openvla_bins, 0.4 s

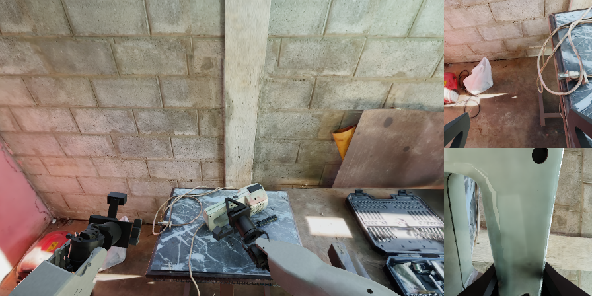R 25 201 802, -46 -52 72, -9 -78 -62, 33. L -299 229 662, -8 8 99, 99 15 6, 89. Base. Camera 708, -1 -82 -58

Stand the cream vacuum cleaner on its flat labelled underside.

128 128 128 129 127 129 0 128 128 128 128 128 128 253 128 128 128
